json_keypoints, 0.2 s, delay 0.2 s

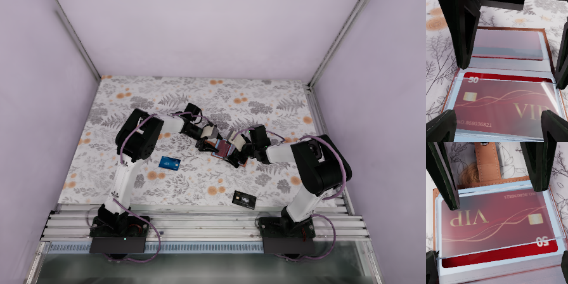R 320 -109 17, 36 59 -72, 87 -50 3, 93. L 349 -54 21, -24 -87 -43, -96 27 0, 66. Camera -110 4 850, 49 -4 -87, 0 -100 4
{"right": {"points": [276.4, -180.1, 103.1, 270.9, -80.9, 15.3, 368.6, -136.8, 18.3]}, "left": {"points": [377.7, 50.3, 72.7, 307.3, -42.5, 21.0, 389.7, -65.7, 21.3]}}

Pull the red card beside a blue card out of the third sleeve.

{"right": {"points": [280.8, -184.4, 101.5, 266.9, -86.0, 13.6, 369.2, -134.3, 16.2]}, "left": {"points": [377.5, 51.4, 67.4, 309.0, -40.5, 11.8, 391.4, -62.0, 11.1]}}
